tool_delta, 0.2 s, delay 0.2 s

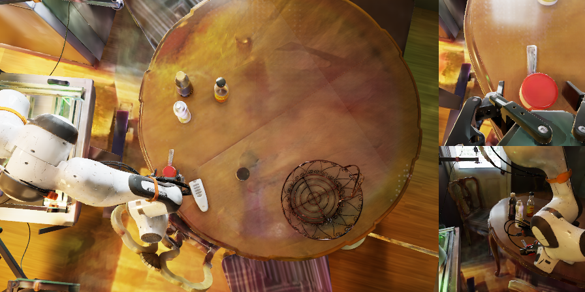R -210 1416 65, 3 73 68, 100 1 -5, 85. Camera 1444, 0 99 12, 100 0 0

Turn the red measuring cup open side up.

R492506506499498500460
